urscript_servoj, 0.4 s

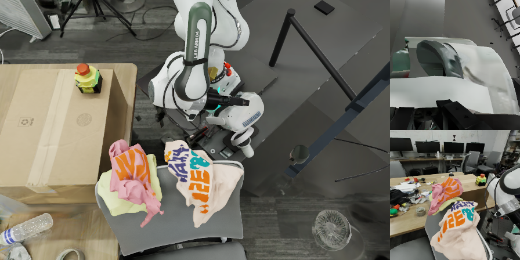R joints 32 -21 -9 -174 44 101 -32, 36 215 210, -77 44 -46, -6 67 74, 73. Camera 524 535 1093, -29 -35 -89, -76 65 0
servoj([0.5519, -0.3658, -0.1535, -3.0353, 0.7661, 1.7618, -0.5534])
rq_move(29)

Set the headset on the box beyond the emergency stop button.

servoj([0.5575, -0.4633, -0.1139, -3.0309, 0.7872, 1.7084, -0.4658])
rq_move(152)
